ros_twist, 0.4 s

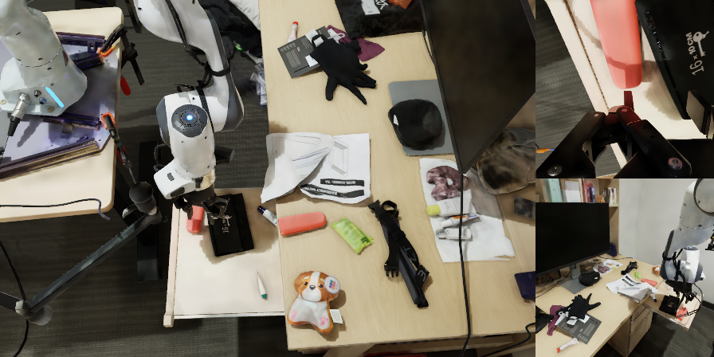R 341 -377 7, -7 -17 -98, 94 -33 -1, 53. Camera 460 -835 1071, 5 46 -89, 99 -11 -1

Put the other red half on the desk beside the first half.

twist: {linear: {x: -0.028, y: 0.004, z: -0.014}, angular: {x: 0.00, y: 0.00, z: 0.12}}
gripper: {position: 0.053}
